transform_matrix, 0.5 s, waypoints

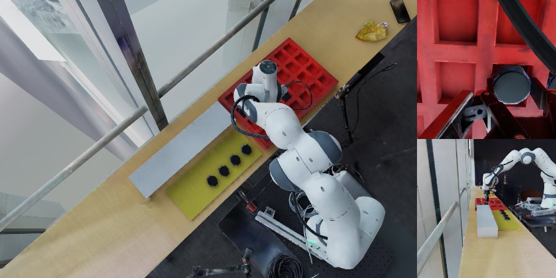R 627 -216 50, -1 0 -100, -7 100 0, 48. Camera 341 362 1466, 20 -19 -96, -67 -74 1
matrix: -0.998 -0.070 -0.006 0.627 -0.070 0.998 -0.004 -0.216 0.006 -0.003 -1.000 0.050; gripper: 0.048

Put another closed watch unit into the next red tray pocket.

matrix: -0.998 -0.068 -0.001 0.628 -0.068 0.998 0.000 -0.214 0.001 0.000 -1.000 0.048; gripper: 0.061
